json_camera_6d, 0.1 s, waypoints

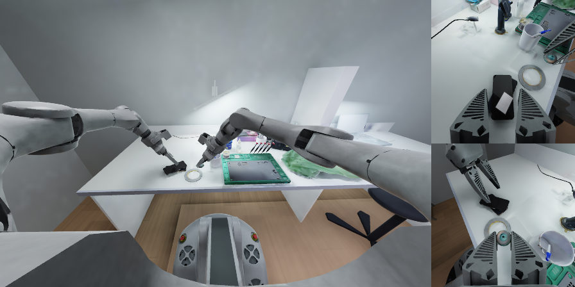R -94 125 744, -48 57 66, 52 -42 74, 40. L -278 109 804, 38 66 65, 60 36 -72, 89. Base. Camera 577, 0 -87 -50
{"right": {"position": [-0.094, 0.125, 0.744], "rotation": [-0.707, -0.701, 0.095, 0.519, -0.423, 0.743], "gripper": 0.040}, "left": {"position": [-0.278, 0.109, 0.804], "rotation": [0.706, -0.660, 0.256, 0.597, 0.361, -0.717], "gripper": 0.089}, "base": [0.000, 0.000, 0.000]}

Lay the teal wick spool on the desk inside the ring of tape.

{"right": {"position": [-0.125, 0.146, 0.756], "rotation": [-0.721, -0.691, 0.053, 0.476, -0.438, 0.763], "gripper": 0.036}, "left": {"position": [-0.277, 0.109, 0.803], "rotation": [0.702, -0.666, 0.254, 0.600, 0.359, -0.715], "gripper": 0.090}, "base": [0.000, 0.000, 0.000]}
